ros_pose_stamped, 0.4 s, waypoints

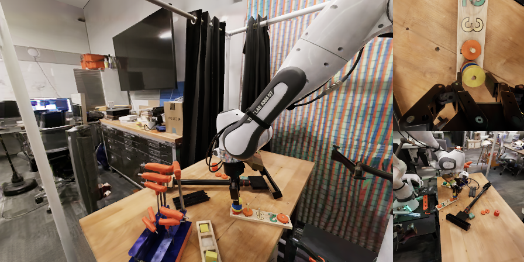R 409 -26 68, -12 -8 -99, -47 88 -1, 36. Camera 140 457 474, 68 -69 -24, -71 -70 -2
pose: {position: {x: 0.4092, y: -0.0264, z: 0.0685}, orientation: {x: 0.244, y: -0.967, z: 0.022, w: 0.069}}
gripper: {position: 0.0356}

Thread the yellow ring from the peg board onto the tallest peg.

pose: {position: {x: 0.4027, y: -0.0243, z: 0.0687}, orientation: {x: 0.246, y: -0.969, z: -0.003, w: -0.002}}
gripper: {position: 0.0000}
